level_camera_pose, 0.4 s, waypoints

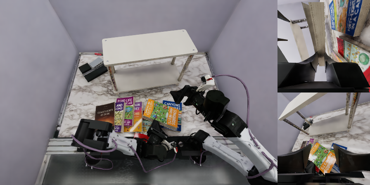R 211 569 322, -38 28 88, 88 40 26, 87. L 102 720 218, 49 20 85, -17 98 -14, 20. Camera 851, 0 87 49, 100 0 0
R553642331462528588588540526087 L526680305549520585483598486020

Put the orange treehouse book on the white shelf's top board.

L528675304551518584489598485000
